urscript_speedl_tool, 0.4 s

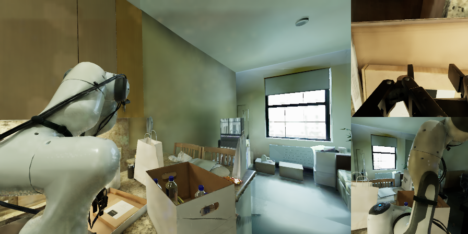R -423 494 751, 0 100 -1, -87 1 50, 53. Camera 574, 0 0 100, 100 2 0

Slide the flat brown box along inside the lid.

speedl(in_tool([0.006, -0.004, 0.101, 0.00, 0.00, -0.03]), a=5)
rq_move(101)
